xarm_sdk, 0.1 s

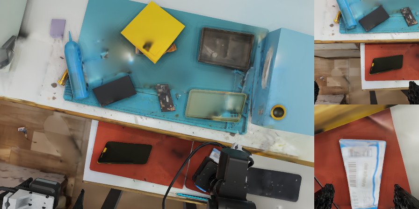R 293 -129 43, 0 0 -100, -34 -94 0, 65. L 274 192 303, 47 0 -88, -2 -100 -2, 94. Camera 531 34 831, -13 2 -99, 20 -98 -5
right.set_servo_cartesian([292.8, -128.8, 43.4, 180.0, 0.2, -20.0])
right.set_gripper_position(585)
left.set_servo_cartesian([274.5, 192.3, 303.1, -178.9, -27.8, -1.9])
left.set_gripper_position(850)

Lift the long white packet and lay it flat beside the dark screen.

right.set_servo_cartesian([290.5, -127.3, 38.7, 180.1, 0.0, -19.9])
right.set_gripper_position(576)
